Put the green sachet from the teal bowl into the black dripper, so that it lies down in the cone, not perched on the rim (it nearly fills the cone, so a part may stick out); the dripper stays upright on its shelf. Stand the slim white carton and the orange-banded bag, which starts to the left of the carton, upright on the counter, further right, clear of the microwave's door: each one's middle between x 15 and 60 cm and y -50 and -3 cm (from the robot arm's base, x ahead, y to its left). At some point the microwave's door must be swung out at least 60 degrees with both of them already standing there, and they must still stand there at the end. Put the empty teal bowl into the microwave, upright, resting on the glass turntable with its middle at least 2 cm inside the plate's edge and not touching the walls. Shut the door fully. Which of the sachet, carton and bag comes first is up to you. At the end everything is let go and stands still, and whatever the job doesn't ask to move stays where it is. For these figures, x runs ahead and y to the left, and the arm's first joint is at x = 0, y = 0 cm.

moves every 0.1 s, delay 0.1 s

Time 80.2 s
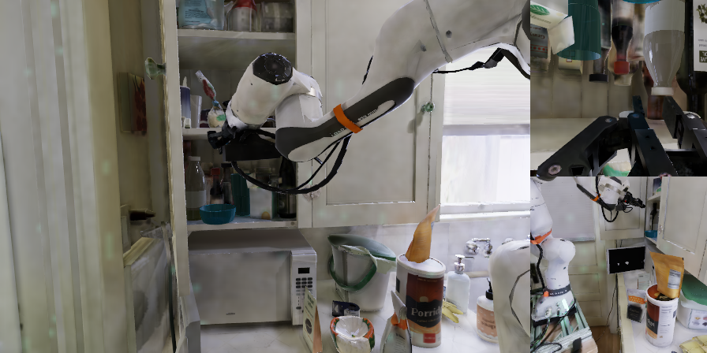C505 R471500449463541583409503458025e591464335

R482533508498492494500
R480538510498491493500
R484530510498493494500
R483531512499492493500
R481531513499491493500
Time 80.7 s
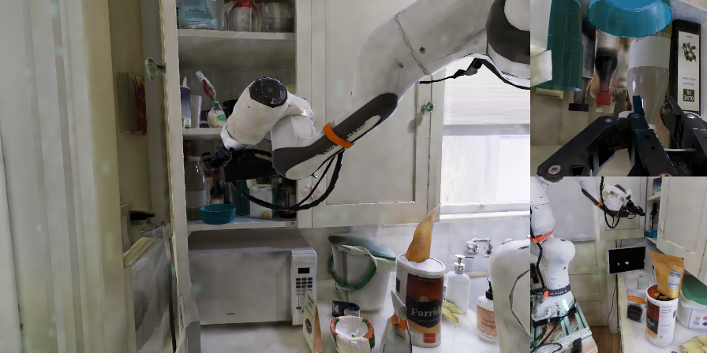C505 R465514449459546578414507450025e585464338

R479533514500491493500
R481527515500493494500
R481523516500493495500
R482518516501494495500
R484515516501494496500
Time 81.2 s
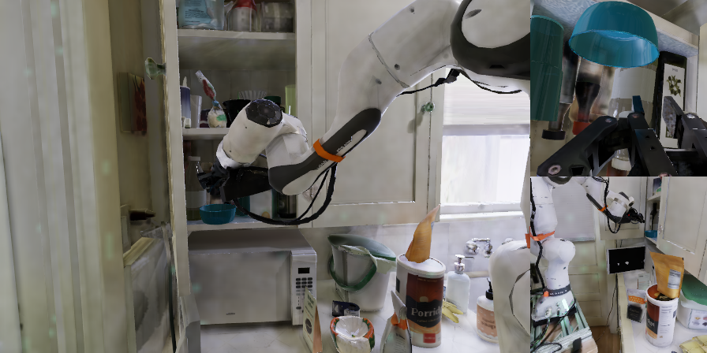C505 R461527450456551573419512442025e578465342

R485512516501495497500
R487509515501496497500
R488507514501496498500
R489505513501497498500
R490505513501497498500
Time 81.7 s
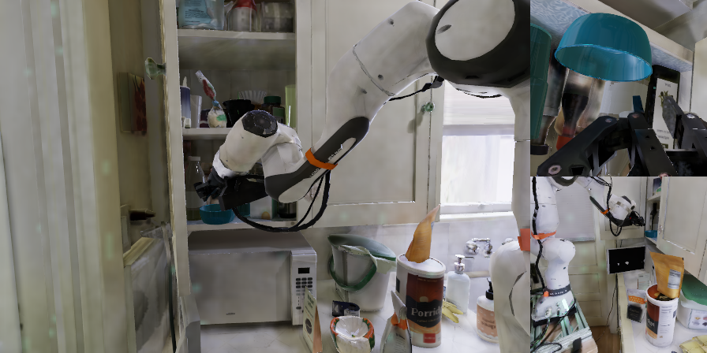C505 R458533451454553571422515439025e573467344

R490504514501497498500
R490504513501497499500
R491502513501497499500
R493500512
R494498512
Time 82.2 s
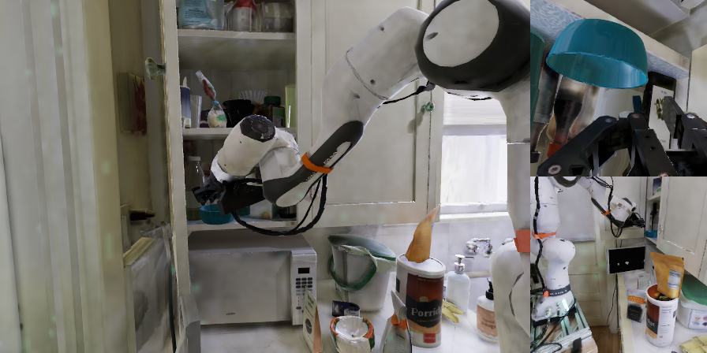C505 R456536452454554570424517437025e571468346

R494496512
R495496511
R495496511
R495497510
R496499506
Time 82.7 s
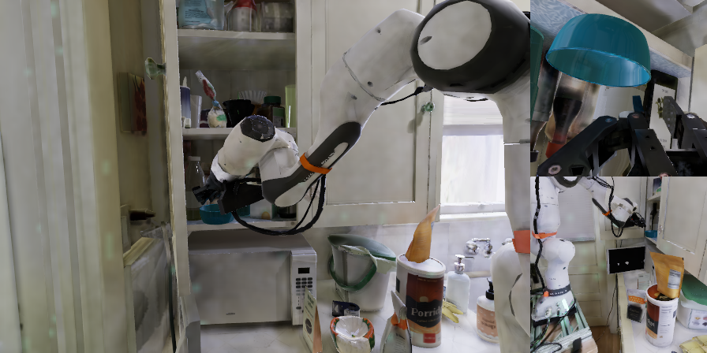C505 R455535454453554570425517436025e570468346

R496500503
R497500500
R499499498
R501499498
R502499499
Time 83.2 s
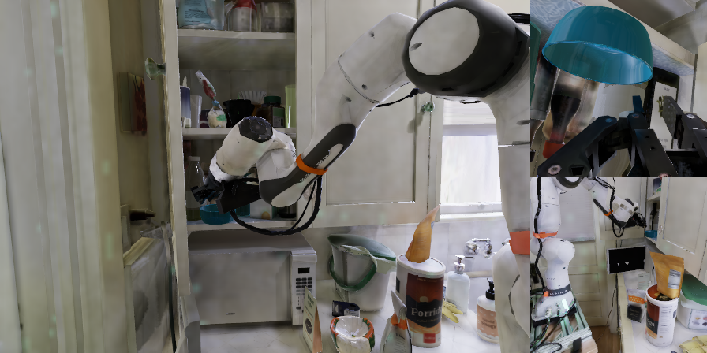C505 R454535455453554570425518436025e568469347

R502499499
R502499499
R502499499
R502499498
R502499498
R502499498
R502499499
R502499499
R502500499
R502501499
R502501499
R502502499
R502502499
R496508506
R492513512
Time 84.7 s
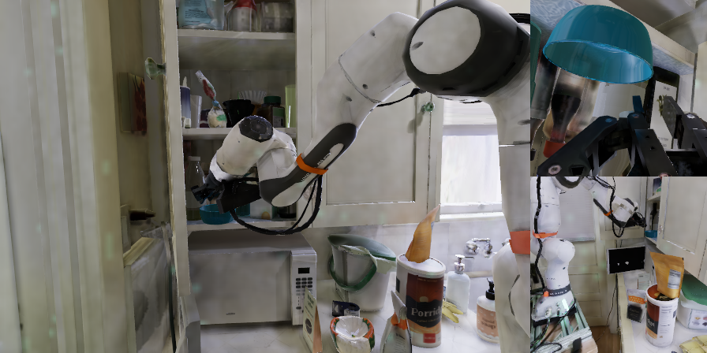C505 R454535455453554570425517436025e568469347

R490514514
R486517516
R483516517
R482514516
R483511515
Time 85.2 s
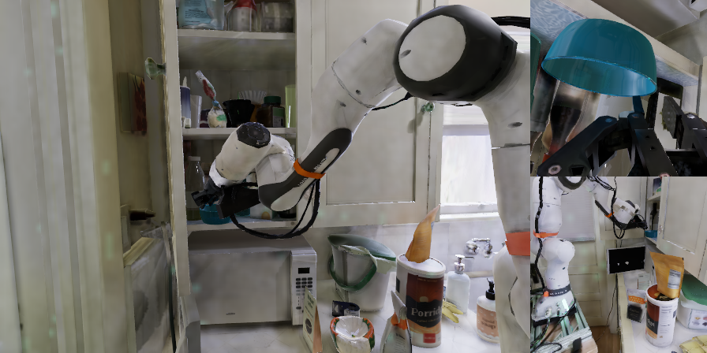C505 R454540457454555570425518436025e565470349

R485509514
R486508513
R487508512
R487509512
R487509512
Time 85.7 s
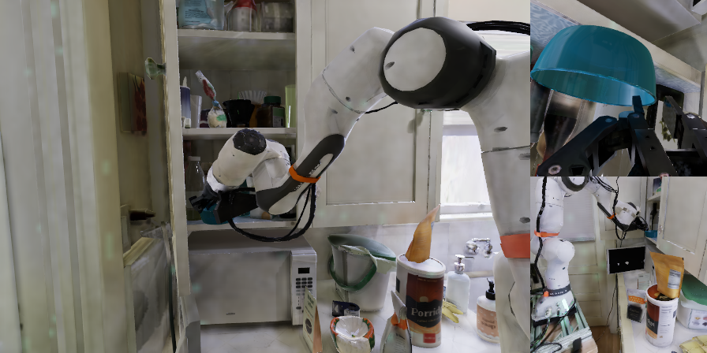C505 R452543459454555570425518436025e562472351

R488507511
R488505510
R489503508
R490502508
R490501507
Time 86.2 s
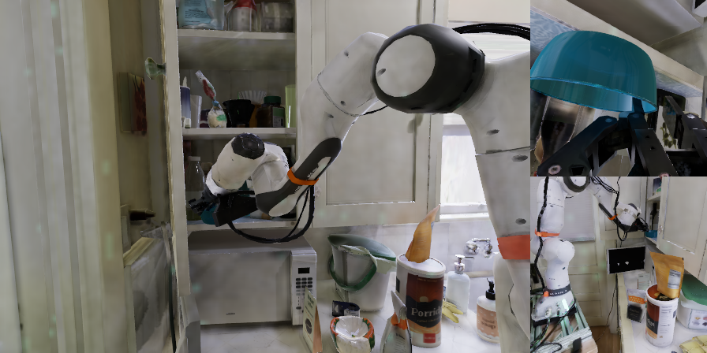C505 R451545460454555570425518436025e560473352

R490501507
R491502506
R493502504
R495501502
R497499500
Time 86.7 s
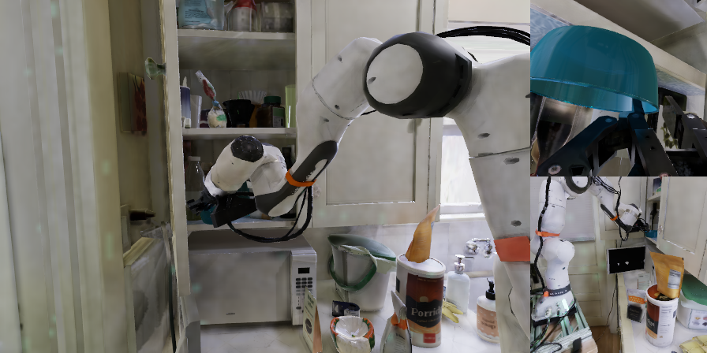C505 R449546462453554570425517436025e558474353

R499498498
R501498498
R502499498
R503499499
R503500499
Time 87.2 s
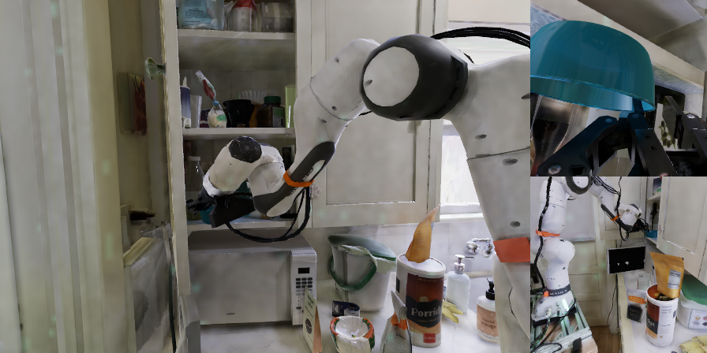C505 R448545462453554570425517436025e557474353

R503500499
R502500498
R502500498
R502500498
R502500498
R502500498
R502500498
R502500498
R502500498
R502500498
hold
R501500500500500500475
R500500500500500500475
R500500501500500500479
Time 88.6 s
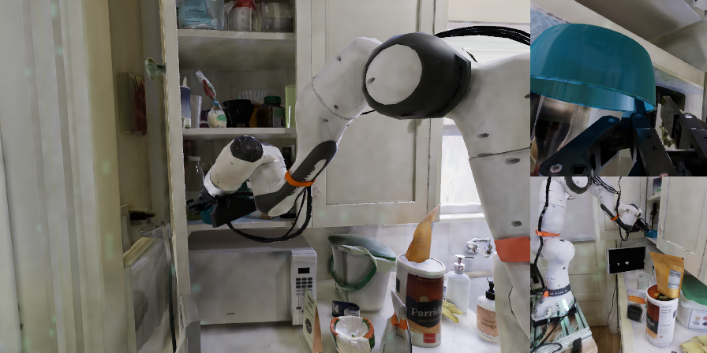C505 R449545462453554570425517436017e558474353

R500500501500500500489
R504492496500501500500
R508484491500502500500
R517484480500505500500
R526488471500507499496
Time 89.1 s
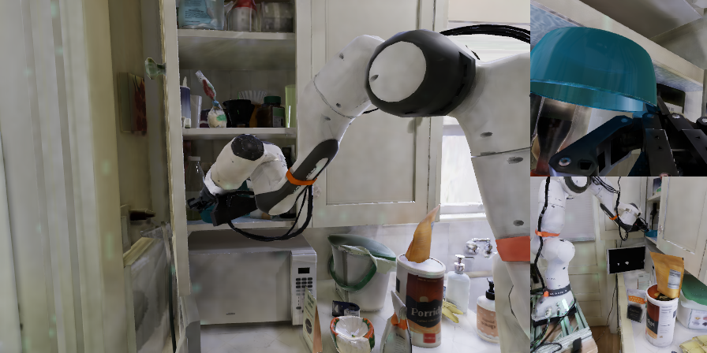C505 R450543461453553570425517436005e560473352

R532494462500509499496
R528497468500507500496
R530498468500507500496
R532500468500508500496
R534501465500509500496
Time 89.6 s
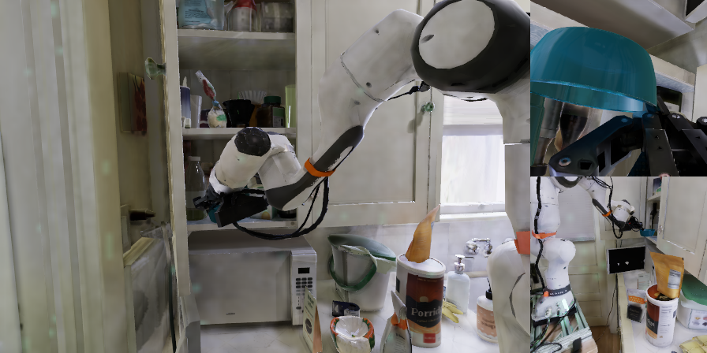C505 R460542450460554574419517444005e571467345

R532511465500508500496
R530521468500508500496
R523521477500506500496
R515529487500505500496
R508534494501504500496
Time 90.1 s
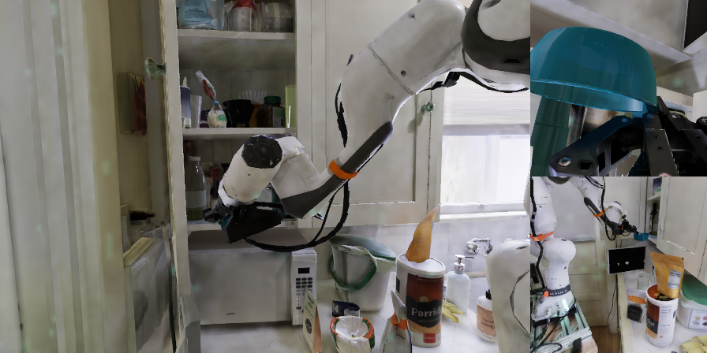C505 R469548440465554577415517450005e579465340

R504541499501503500496
R500532502
R496535504
R495538505501502499496
R495545506
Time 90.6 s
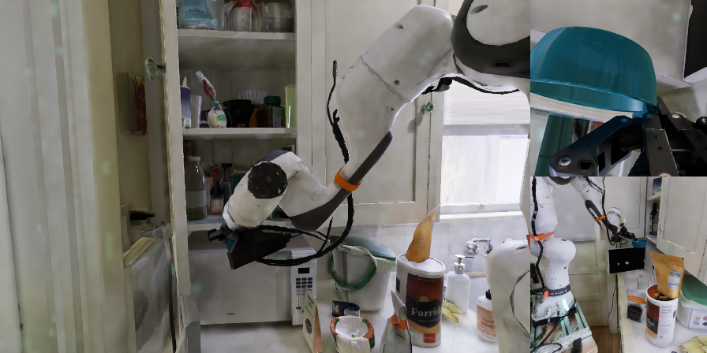C505 R472561437467554577414517452005e576466341

R494538506501502499496
R493540506500503500496
R493541506
R492545506
R491537507
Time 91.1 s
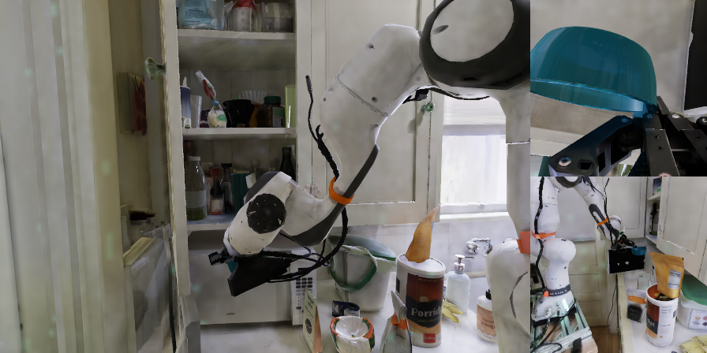C505 R473576437469554578413517453005e568468344

R491539508501502500496
R490541509
R490547509
R490539508
R490542509501502500496
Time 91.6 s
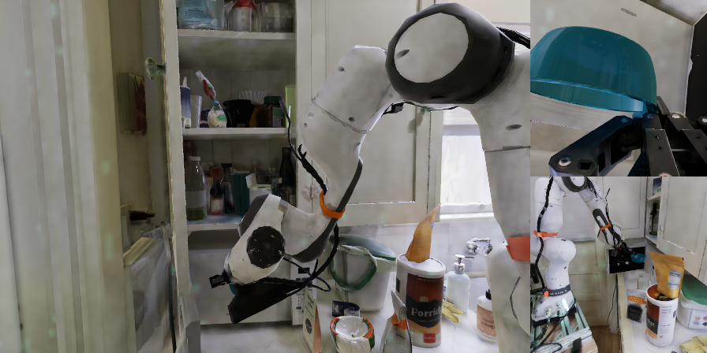C505 R474590437470554578412517455005e559472347

R490544509
R490549509
R491541508
R491543514500502499496
R491545519
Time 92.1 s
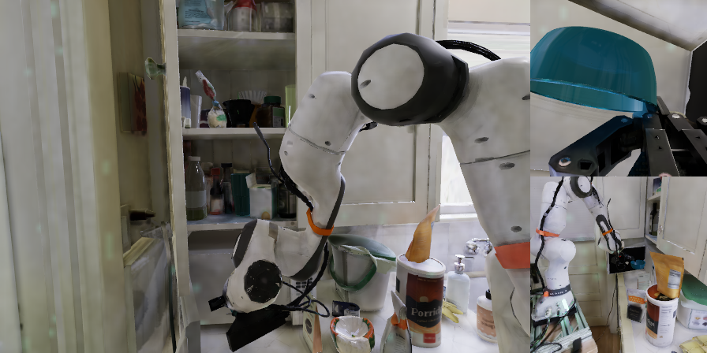C505 R473604436471554579412517456005e549478350

R491539519
R490532531
R488524542e484528532
R489516539e490522529
R488513543
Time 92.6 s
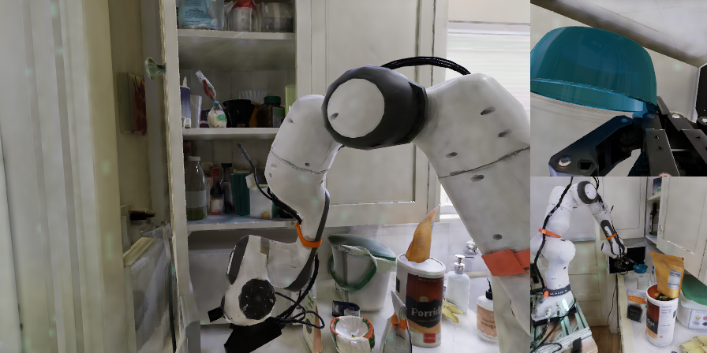C505 R471613443472553580411518458005e541484355

R486512545
R484512540
R482513543497499499496
R482514546497498498496
R483514543497498498496
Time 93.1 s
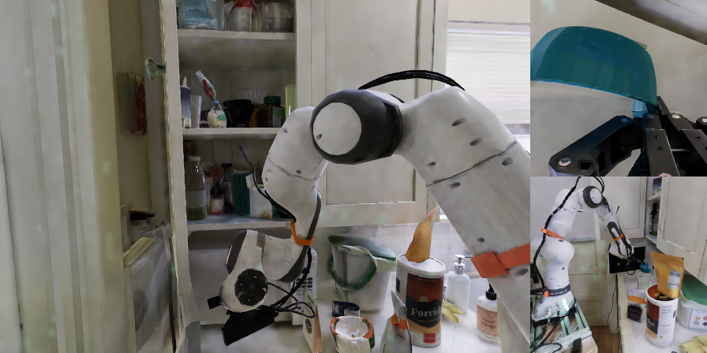C505 R468613457473551581410516459005e539490362

R483515546498498498496
R483515547498499498496
R483516544497499498496e494534531
R484516541497499498496e495534530
R486516536497499498496
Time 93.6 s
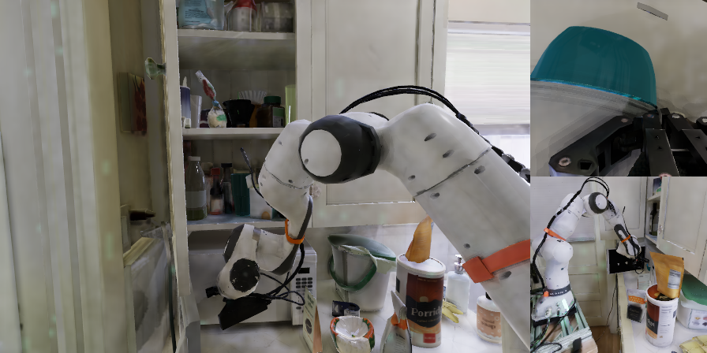C505 R464613472472551581410517459005e537497369

R487516531497499498496
R487516525497499498496
R488515521497499499496
R489515518496499499496
R492514514496499499496
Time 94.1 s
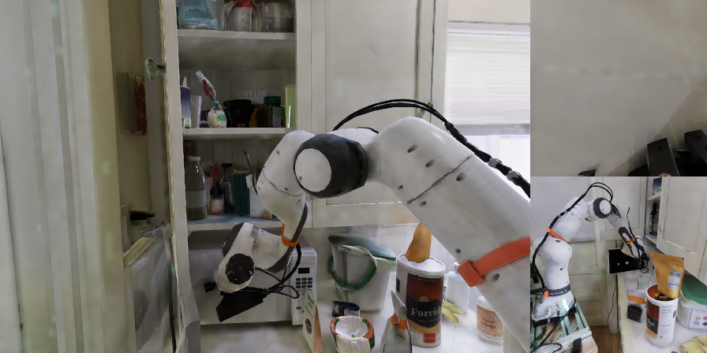C505 R461614481473551582410518459005e536503374

R494516511497499499496
R495519509497499499496
R495521507497499499496
R496522507497499499496
R496519506497499499496
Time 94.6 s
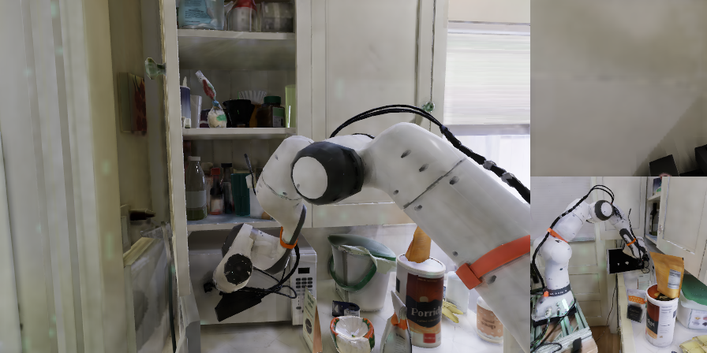C505 R460615483473551581410518459005e535506375

R496515506497499499496
R496513505497499500496
R496511505497499500496
R497511505497499500496
R497512504497499500496
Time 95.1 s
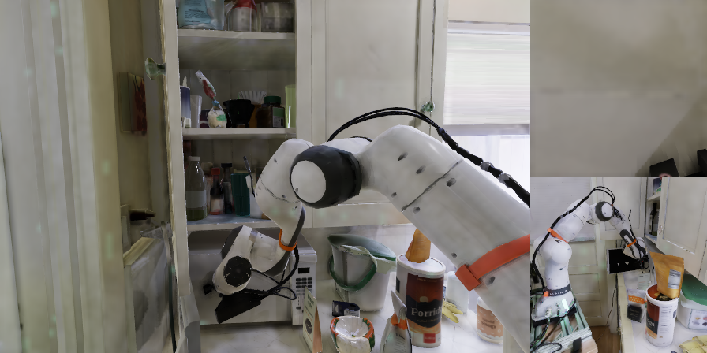C505 R459617483473552581411518459005e535507376

R498511504
R498508503
R498504502
R498501500
hold
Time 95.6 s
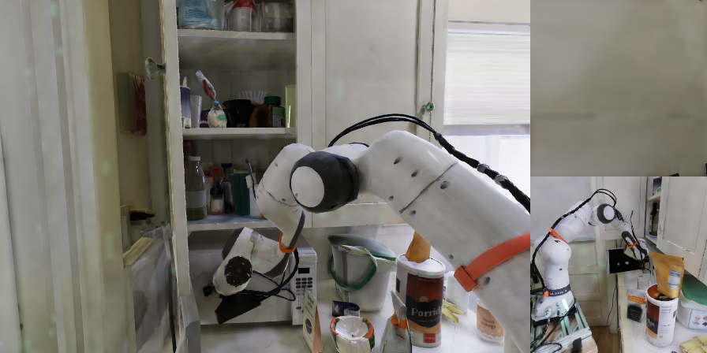C505 R459620485472554580411517458005e535510378

hold
R501500498
R501500498
R501500498
R501500498
R501500498
R501500498
R501500498
R501502498
R501504498
R501506499
R501508499
R501508499
R501508499
R501508499
R501508499
R500500500
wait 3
R500500500500500500540
R500500500500500500540
R500499500500500500540
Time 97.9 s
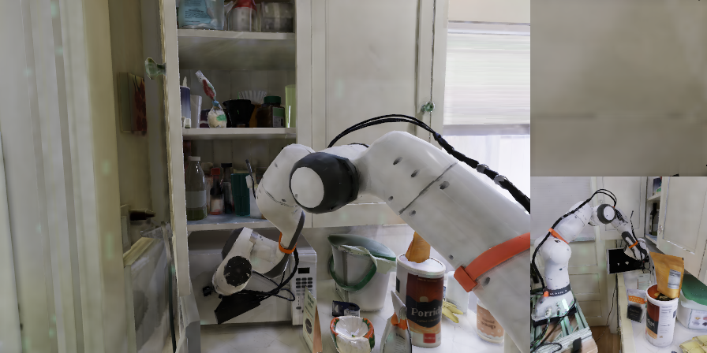C505 R458620484472554580411517458012e535510378

R500496501500500500540
R501487496501500501540
R503480491501500500540
R509475478501500500540
R516472466501500500533
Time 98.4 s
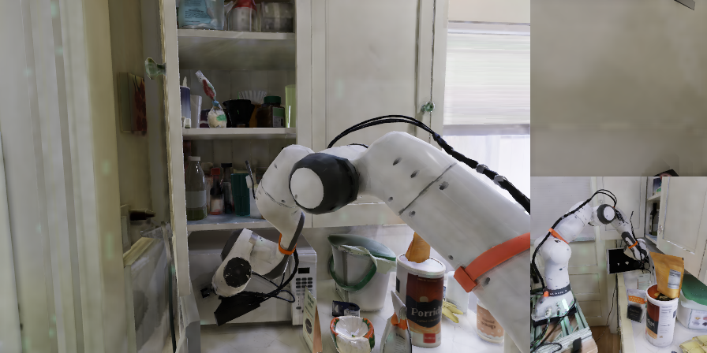C505 R458620483472554579411517458060e535509378

R521471460501500500523
R526470456502501501514
R529470454
R530470452502502501500
R525474463502501501500
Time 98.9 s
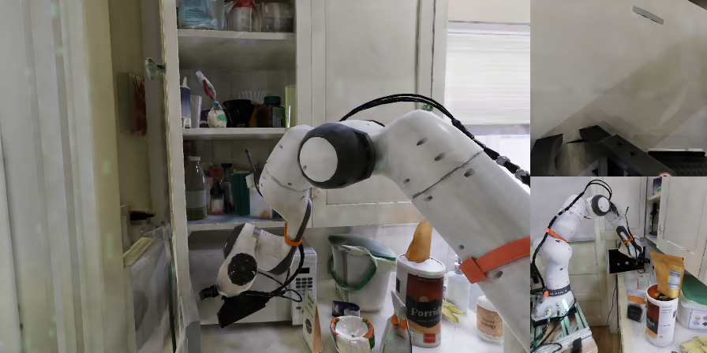C505 R463615471472556578412517456088e538498371

R526474463502502502500
R527475462502503503500
R529475458502503504500
R523477466502502504500e525468479
R524477464501503505500e528469478
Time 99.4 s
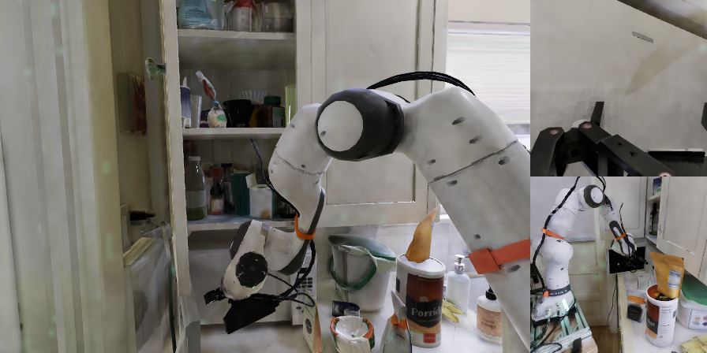C505 R470610457473557578411516458088e543488364

R526478462501504506500
R529478459500506506500
R525480468500505505500
R526480466500506506500
R526480463499506507500
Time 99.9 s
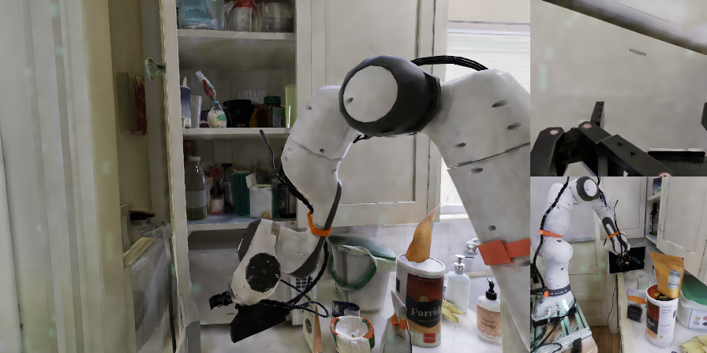C505 R476607445474558577409511461088e550480358

R528481458499507507500
R523482466500506506500
R522481464501506506500
R522481461501507506500
R523482456500507506500
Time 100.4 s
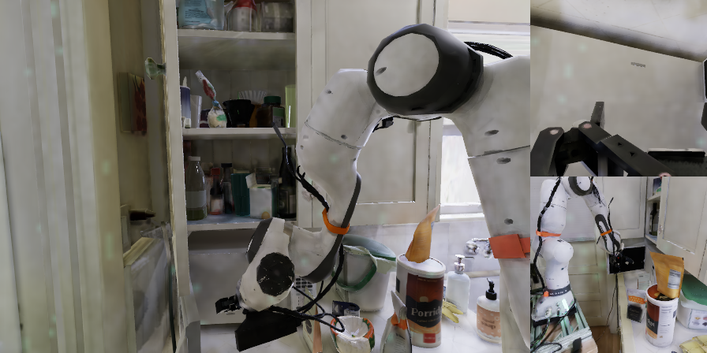C505 R483605432476560576406505466088e557474352

R519483466501506505500
R519483465502505504500
R519483463502506504500
R519484456502506504500
R515485465502504503500
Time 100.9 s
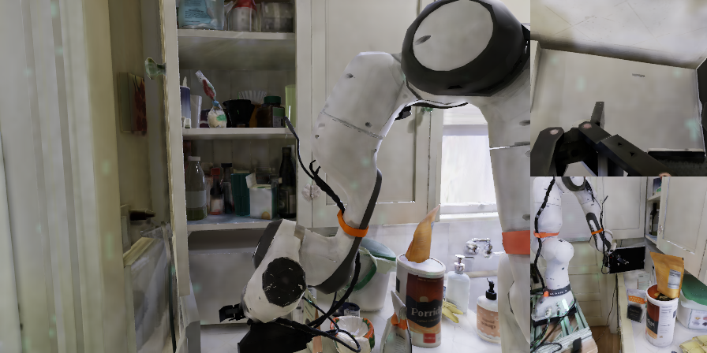C505 R488604418478562575404502471088e563470345

R515485464503504503500
R516485463503505502500
R517485458503505502500
R514485467503504501500
R515485466503503501500
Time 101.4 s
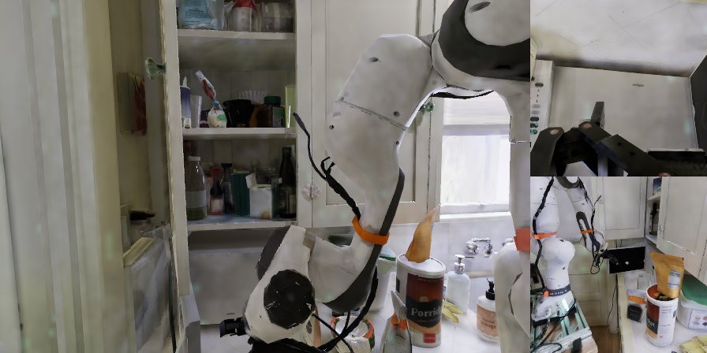C505 R492603403481563575403500476088e568467339

R517485465503504501500
R518485460503504501500
R515485469503503500500
R511485468503503500500
R508485466503503500500
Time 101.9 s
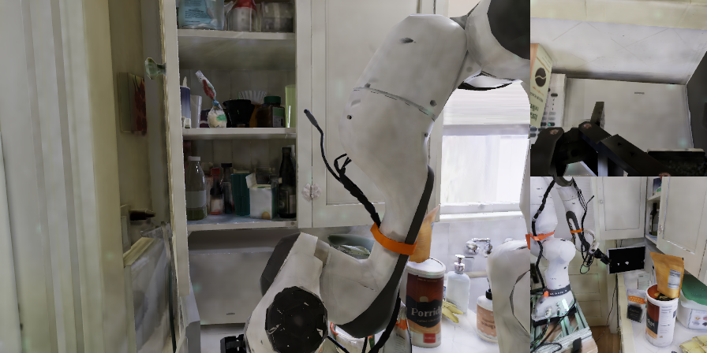C505 R495602388485564575402500480088e573465333

R505486465503503501500
R493487467504502501500
R482487472504502501500
R474488478504502500500
R465491481503502500500
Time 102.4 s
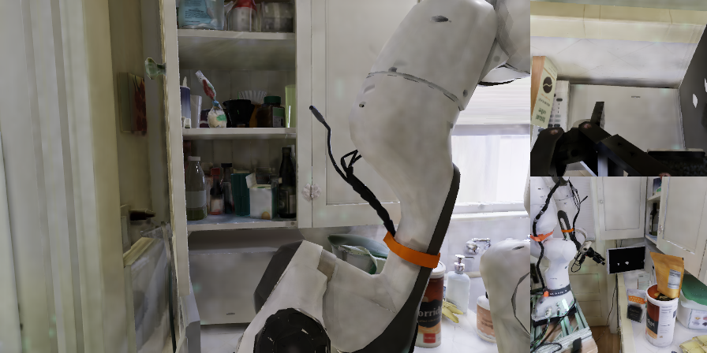C505 R493600374486564576402499483088e574465329

R459495483503501500500
R456498483503501499500
R466500489503501499500
R465501489503502499500
R462500489503502499500
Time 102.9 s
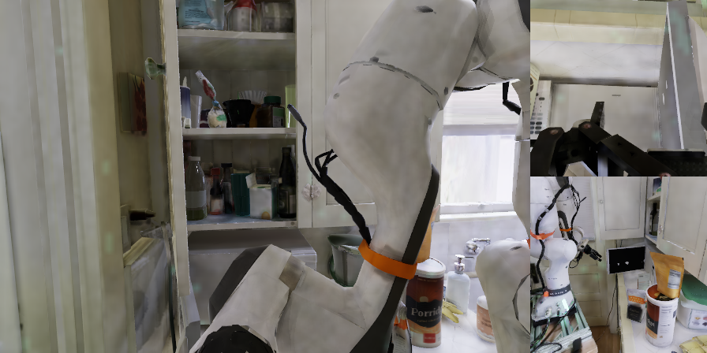C505 R480599366485564576402499482088e566467329

R459499488503502499500
R461498503503501499500
R465499519503501499500
R475499537503502499500
R481498550503502499500
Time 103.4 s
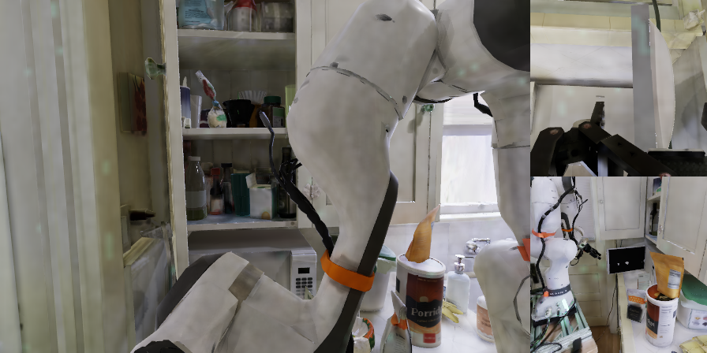C505 R467599364486564576402499483088e557470330

R487498546
R499499537
R510499528
R522498522
R532497519
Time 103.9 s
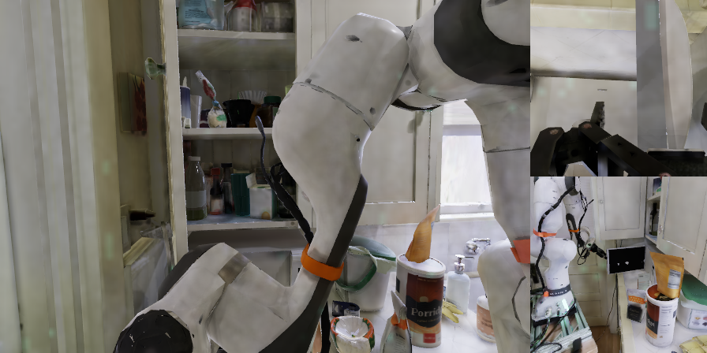C505 R466600377489563577401501485088e555471334

R542494519500500502500
R548491519
R543489517499501503500
R544489519499501503500
R544489522499501503500
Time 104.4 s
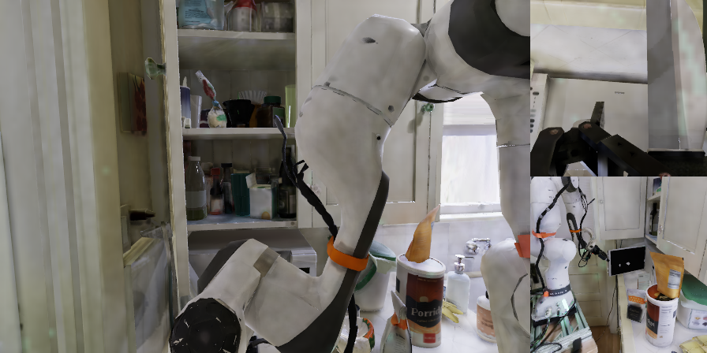C505 R478601383491564576401503485088e561469334

R546490524500501503500
R547490528500501503500
R548490530500501503500
R547490531499501504500
R536491523500501504500
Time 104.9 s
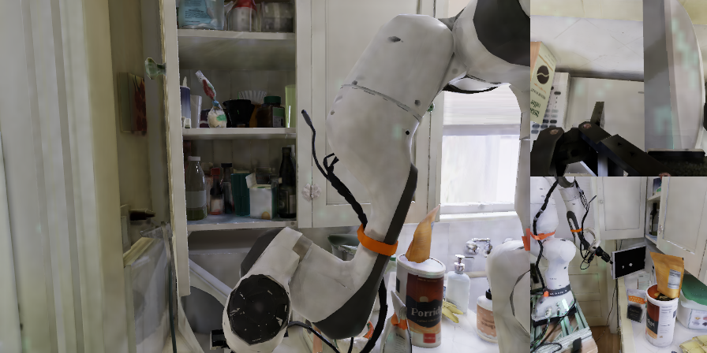C505 R492601392492566575401503486088e570466334

R535491524500502504500
R534491526500502503500
R537492531499502503500
R531493526499501503500
R531493528
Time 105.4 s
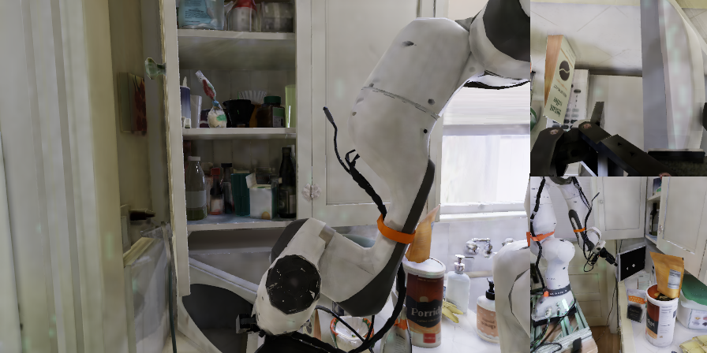C505 R503600402493567574401502488088e577465335

R530493530500501502500
R533493535
R526493528500501502500
R525493530499501502500
R523493533
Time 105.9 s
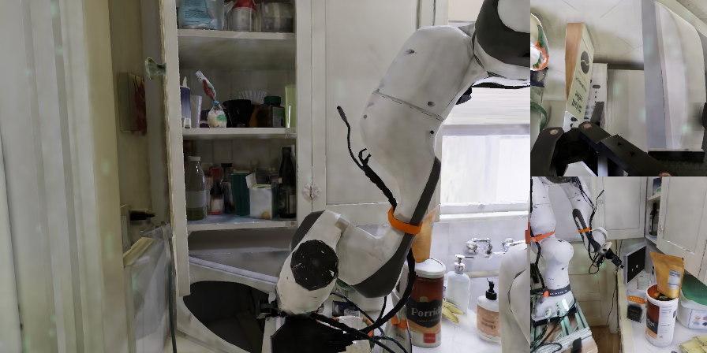C505 R513600414494568573401502490088e580464337

R524493540499501502500
R520493534
R518495537
R516497540499500501500
R517500546498500500500
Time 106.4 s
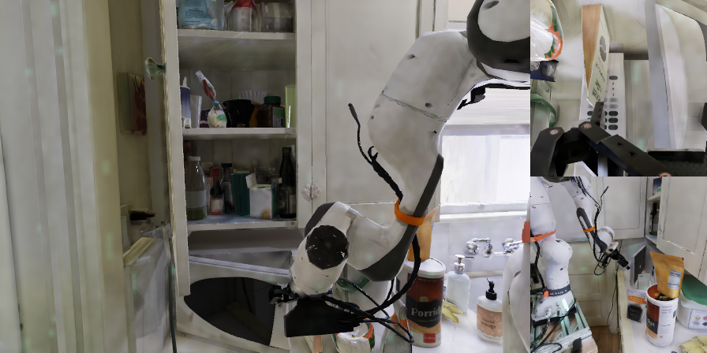C505 R520599425494569572400500492088e582465339

R514501538
R512502541
R511502543499500500500
R511502548498501500500
R509503539
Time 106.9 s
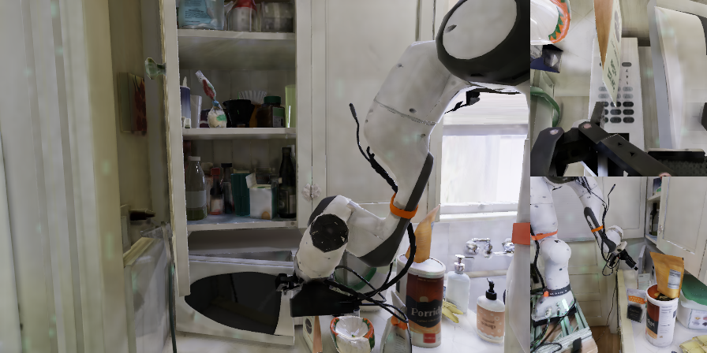C505 R525598438495570571400500493088e579466344

R508503538
R506503535
R505502534
R505502531
R504502527
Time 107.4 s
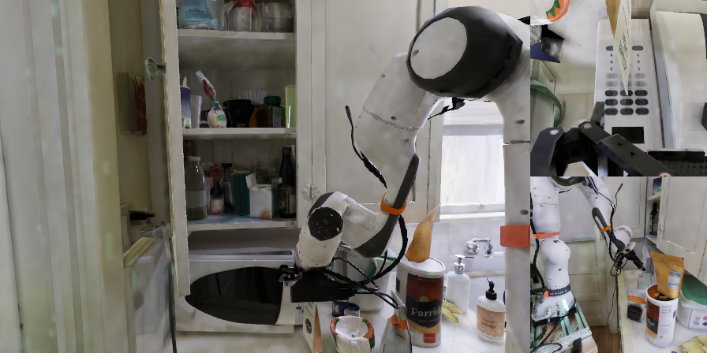C505 R527598450496571570400500494088e575468351

R503502523
R503501520499499500500
R503501518
R504500517
R504500517
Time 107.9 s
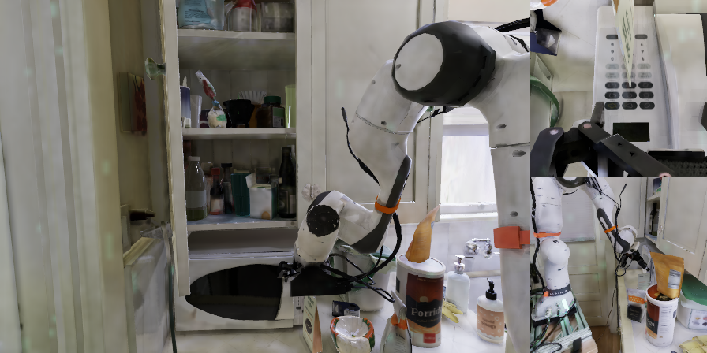C505 R527599456496572570400500494088e572470354

R504500516
R504500514
R504500511
R504500510
R504500510
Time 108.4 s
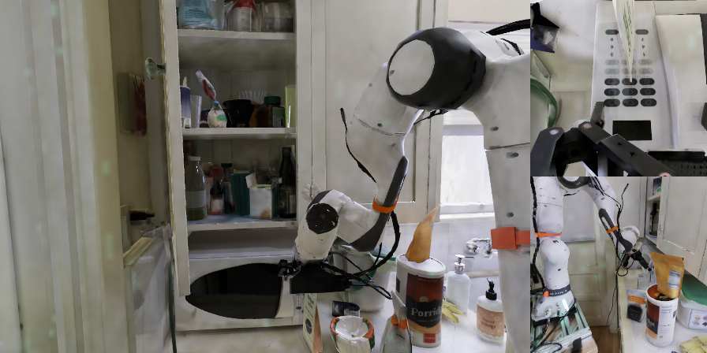C505 R527599458495572569400499494088e571470356

R504500510
R504500510
R504500510
R504500510
R504500510
R504497495
R504495481
R504494475
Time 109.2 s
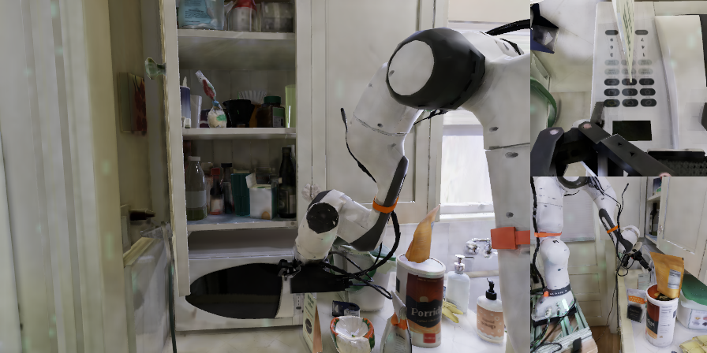C505 R527599458495573569400499493088e572470355

R500475463
R496456455
R493440449503501500500
R495432444503501499500
R502448454503501499500
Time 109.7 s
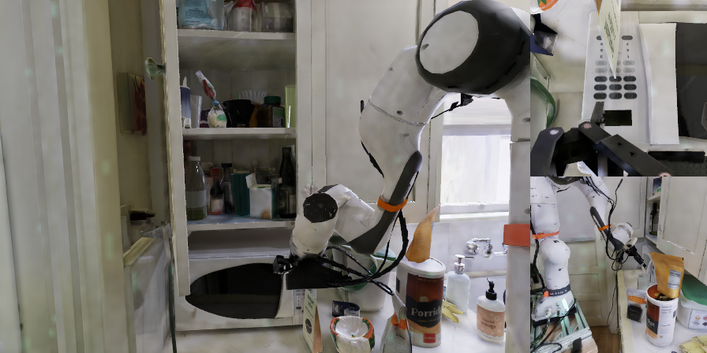C505 R522590448494574568400499493088e579467347

R509468466502501498500
R514486478
R513496486
R510499491
R508499493
